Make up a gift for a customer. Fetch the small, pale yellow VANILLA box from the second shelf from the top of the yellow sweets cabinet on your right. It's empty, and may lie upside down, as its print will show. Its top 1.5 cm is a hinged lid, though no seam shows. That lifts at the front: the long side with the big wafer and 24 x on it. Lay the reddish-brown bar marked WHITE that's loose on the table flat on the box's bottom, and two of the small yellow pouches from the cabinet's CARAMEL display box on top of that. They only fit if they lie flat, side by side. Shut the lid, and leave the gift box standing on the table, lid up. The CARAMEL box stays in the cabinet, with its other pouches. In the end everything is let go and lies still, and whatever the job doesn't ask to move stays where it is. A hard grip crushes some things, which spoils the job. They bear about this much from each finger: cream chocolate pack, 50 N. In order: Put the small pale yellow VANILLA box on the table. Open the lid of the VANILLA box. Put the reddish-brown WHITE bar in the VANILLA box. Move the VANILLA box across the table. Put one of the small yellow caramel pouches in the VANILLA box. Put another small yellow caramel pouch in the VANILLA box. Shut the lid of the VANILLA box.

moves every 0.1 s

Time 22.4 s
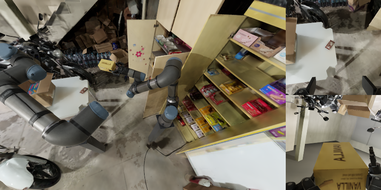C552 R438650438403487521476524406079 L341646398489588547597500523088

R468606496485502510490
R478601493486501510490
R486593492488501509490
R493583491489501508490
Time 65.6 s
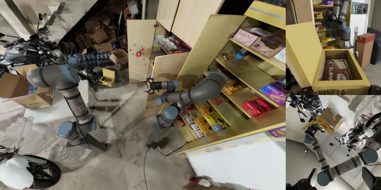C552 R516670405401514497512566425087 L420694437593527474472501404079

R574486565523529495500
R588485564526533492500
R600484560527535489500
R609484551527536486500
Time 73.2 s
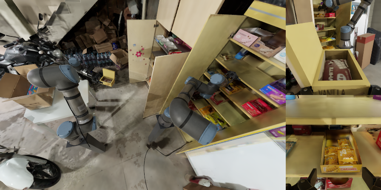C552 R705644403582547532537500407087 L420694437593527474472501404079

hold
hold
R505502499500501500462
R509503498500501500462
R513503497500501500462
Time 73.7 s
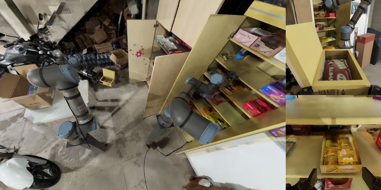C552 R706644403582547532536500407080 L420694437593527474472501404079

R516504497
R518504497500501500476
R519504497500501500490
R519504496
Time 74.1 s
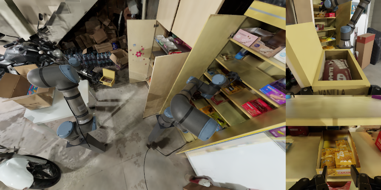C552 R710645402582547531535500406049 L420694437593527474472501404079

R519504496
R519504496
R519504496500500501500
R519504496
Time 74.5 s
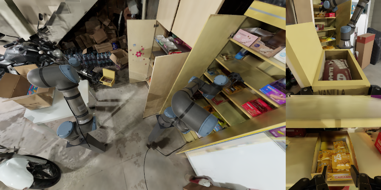C552 R715646401582548531535500406049 L420694437593527474472501404079

R518504497
R514504497
R513504498
R512505499
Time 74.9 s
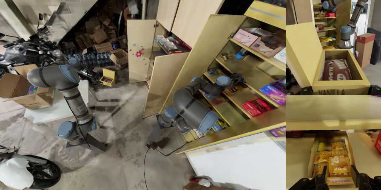C552 R718647401582548531535500406049 L420694437593527474472501404079

R511505500
R511505501
R510505501500501500500
R509505501
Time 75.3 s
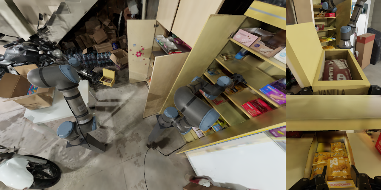C552 R721648401582548531535500406049 L420694437593527474472501404079

R508505501
R508505501
R507505501
R507504501
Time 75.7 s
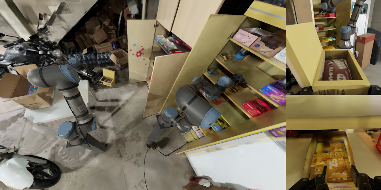C552 R723649401582548530534500406049 L420694437593527474472501404079

R506504502
R505504502
R505503501
R504503501
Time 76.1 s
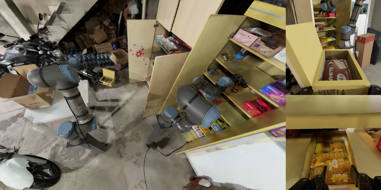C552 R724650402582548530534500406049 L420694437593527474472501404079

R504503501
R503503501
R503502501
R503502501
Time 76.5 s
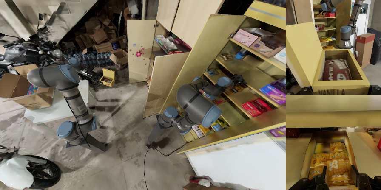C552 R725651402582548530534500406049 L420694437593527474472501404079

R504502500
R504503500
R504503500
R504503501
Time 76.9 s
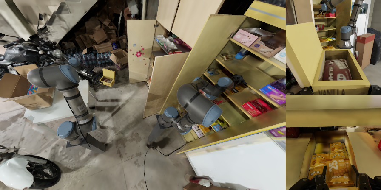C552 R725652402582548530534500406049 L420694437593527474472501404079

R503503501
R503502501
R502501500
hold
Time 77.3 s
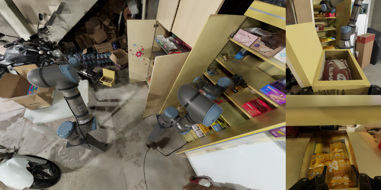C552 R726652403582548530534500406049 L420694437593527474472501404079

hold
hold
R501500500500500500468
R501501500500500500468
R500500500500500500468
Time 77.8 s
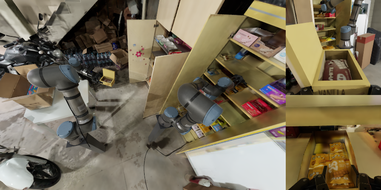C552 R726652403582548530534500406042 L420694437593527474472501404079

hold
R500500500500500500482
R500500500500500500484
R500500500500500500484
R500500500500500500484
R496490499
R487470496
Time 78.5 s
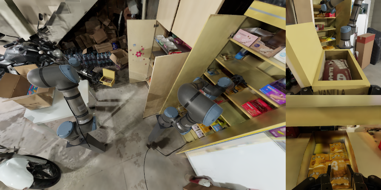C552 R726652402582548530534500406034 L420694437593527474472501404079

R483460494
R484465495
R488475496
R493485498
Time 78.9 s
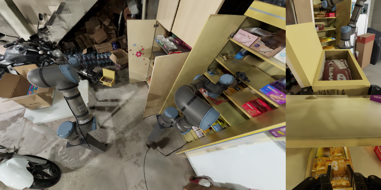C552 R723644401582548530534500406034 L420694437593527474472501404079

R496493499
R498496500
hold
hold
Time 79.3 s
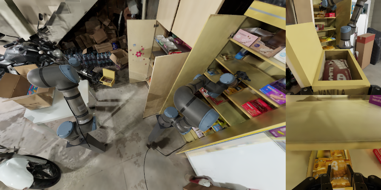C552 R722642401582548530534500406034 L420694437593527474472501404079

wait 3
L502498500501499499490
L507495500501498498490
L516489499501495496490
L526481498500492493490
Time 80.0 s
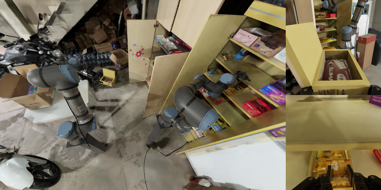C552 R722642401582548530534500406034 L422693437594526476474502403079

L537474498500489491490
L546468498500486488490
L553464498500483487490
L557461498500479486490
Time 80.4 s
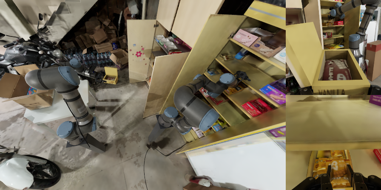C552 R722642401582548530534500406034 L432686437598517486485504401079

L558461498500476485490
L557462497499473486490
L553466497498471487490
L547472496498468488490
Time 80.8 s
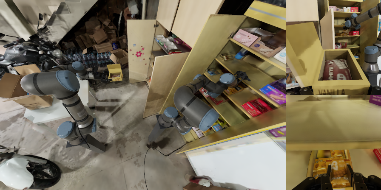C552 R722642401582548530534500406034 L446677436600505508507504400079

L540480495497467490490
L532489493496465493490
L523499490495464495490
L513509486494464498490
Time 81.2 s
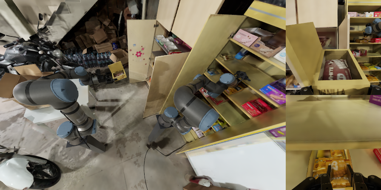C552 R722642401582548530534500406034 L455673435594498535535499406079

L504520482493464501490
L495529478493465504490
L487536474492466506490
L481542470492468508490
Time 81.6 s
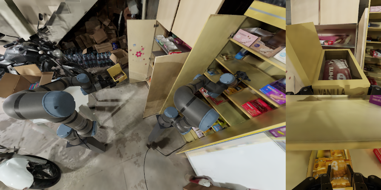C552 R722642401582548530534500406034 L455679431579503561561495421079

L476545467492470510490
L473546465492473511490
L471545465492476511490
L471543466493479511490
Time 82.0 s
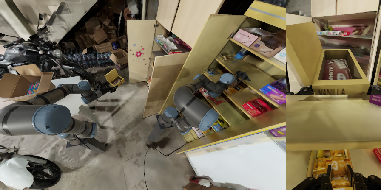C552 R722642401582548530534500406034 L449690423562513577578496438079

L474538469494483510490
L478531474495486508490
L484523480497490506490
L489514487498494504490
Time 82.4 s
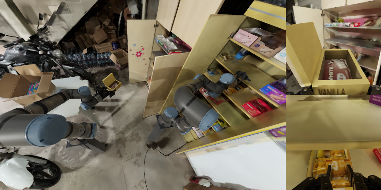C552 R722642401582548530534500406034 L443697417551521584586499448079

L494508492499497502490
L497504495
L499502497
hold
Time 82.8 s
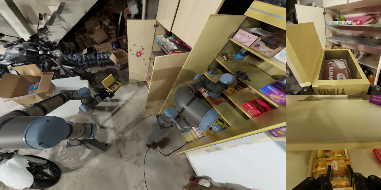C552 R722642401582548530534500406034 L442699415549522584587500450079

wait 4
R497500502500498501490
R489500508500494501490
R476500517501488502490
R459499528501481502490
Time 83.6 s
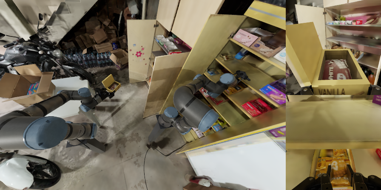C552 R720642403581549534538501408034 L442699415549522584587500450079

R439500538502473503490
R420499546503466503490
R401497550504460504490
R384496550505455503490
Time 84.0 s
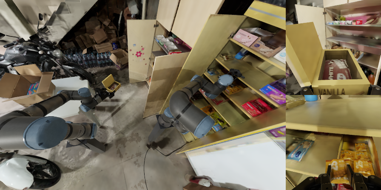C552 R703641413568549555561504421034 L442699415549522584587500450079

R369494547507451503490
R395496534505461502490
R388494527506460501490
R381493520507459500490
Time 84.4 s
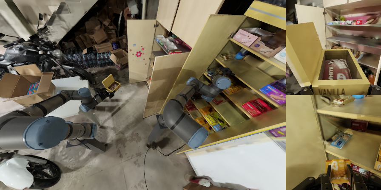C552 R675639423543547577585509448034 L442699415549522584587500450079

R370492514509456500490
R395494508507465500490
R393493502508464500490
R395493495508465500490
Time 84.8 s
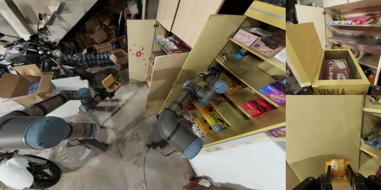C552 R647637426516541590597511478034 L442699415549522584587500450079

R395493490509465499490
R401493486509467499490
R415494484508471499490
R436496486506478500490
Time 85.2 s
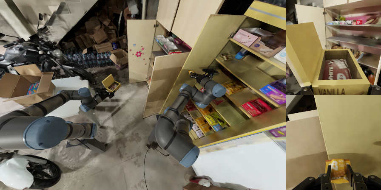C552 R624635424491534593599511506034 L442699415549522584587500450079

R459498490504486500490
R476500494503492500490
R488501497501496500490
R494501498
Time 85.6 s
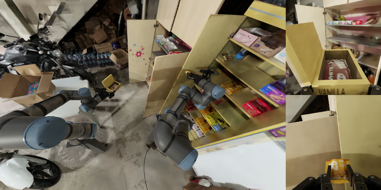C552 R616634422482532593598511515034 L442699415549522584587500450079

R497501499
R498501499
hold
R497502501500499500490
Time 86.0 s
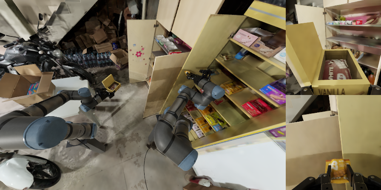C552 R616634421482532593598510516034 L442699415549522584587500450079

R491504505500496500490
R482507510501491499490
R469510516501485499490
R455514521502479498490
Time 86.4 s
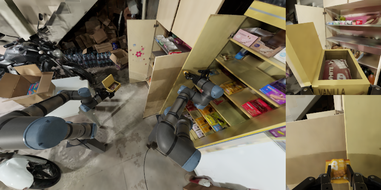C552 R612636423476531592597510522034 L442699415549522584587500450079

R440519523503473497490
R425522523503467497490
R412526519504463497490
R401528512504459497490
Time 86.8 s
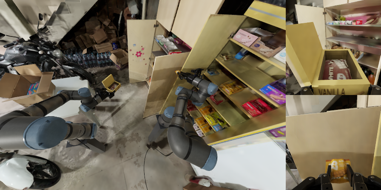C552 R595641429454530583588507546034 L442699415549522584587500450079

R393531503505456497490
R388532491505454497490
R386533479506453498490
R388533467506453498490
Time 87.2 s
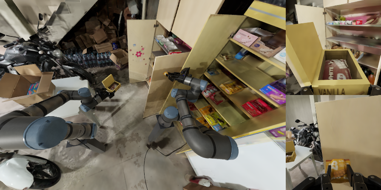C552 R568649428427529562565502576034 L442699415549522584587500450079

R393532456506454499490
R401531447506455500490
R411529440506457500490
R423526437505460500490
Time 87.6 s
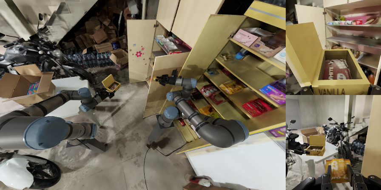C552 R544656417409527532532498595034 L442699415549522584587500450079

R436523438505465501490
R449520444504470501490
R461516452503476501490
R473512465502482501490
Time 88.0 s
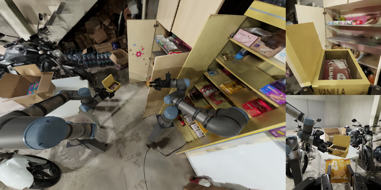C552 R530661403404525508506494600034 L442699415549522584587500450079

R484508477502489500490
R491504487501493500490
R496502494501497500490
R498501497
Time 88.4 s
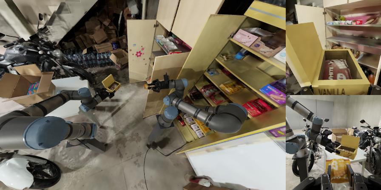C552 R527662399403525500499493600034 L442699415549522584587500450079

hold
hold
hold
hold
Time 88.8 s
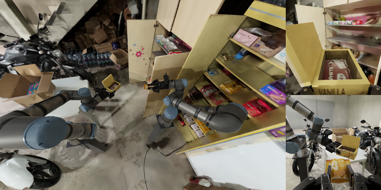C552 R527663399403525500498493600034 L442699415549522584587500450079

R498500503
R493501509498502498490
R484504519497504496490
R472506530495506494490
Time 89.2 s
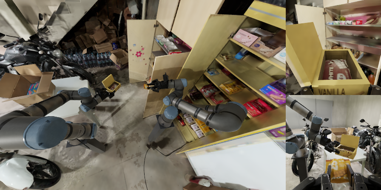C552 R526663400404527501500494600034 L442699415549522584587500450079

R460509541493509492490
R447513550493511490490
R434517555492514488490
R422520557493516487490
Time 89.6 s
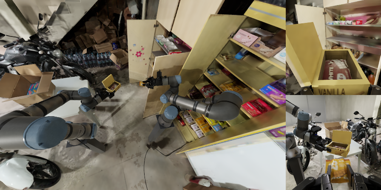C552 R514666412406534508508500600034 L442699415549522584587500450079

R412523555493518487490
R403524549495519487490
R397525541496520489490
R394526531498520490490
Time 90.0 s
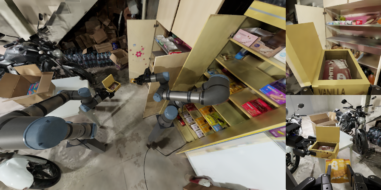C552 R492672424413545520524503597034 L442699415549522584587500450079

R395525520500520492490
R398524509502519494490
R405521499503518496490
R415518491504516498490
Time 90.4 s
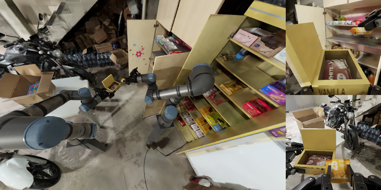C552 R468678428420550534539501592034 L442699415549522584587500450079

R427515486504514499490
R441512484504511500490
R457508486503508500490
R472505490502505500490
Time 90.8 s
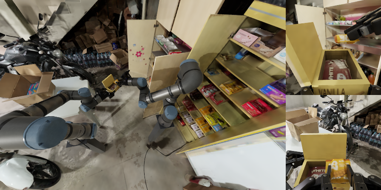C552 R453681425424549543548498588034 L442699415549522584587500450079

R484503494
R492501497
R496501499
R498500500
